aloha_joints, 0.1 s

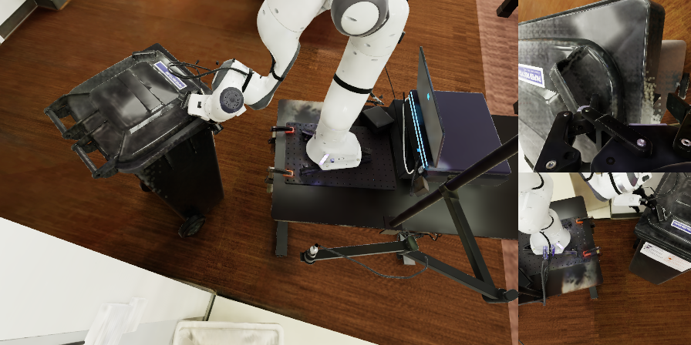R joints -23 -1 22 -150 -83 157 29, 487 -34 183, 43 -40 -80, -57 57 -59, 88. Camera 239 612 1058, 2 -44 -90, -100 -7 1
[-0.399, -0.021, 0.384, -2.620, -1.455, 2.738, 0.509, 1.00]

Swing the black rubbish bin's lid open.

[-0.395, -0.013, 0.388, -2.571, -1.428, 2.672, 0.424, 1.00]
